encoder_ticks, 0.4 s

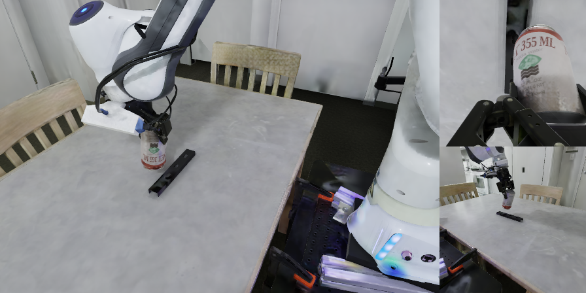R joints 7 22 -2 -119 -27 136 112, 571 -4 126, -2 -31 -95, 100 3 -3, 64. Camera 144 493 558, 34 -73 -59, -90 -43 0
2132,2299,2023,688,1743,3593,3324,64

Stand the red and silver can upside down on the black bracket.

2227,2290,1966,635,1554,3533,3528,63
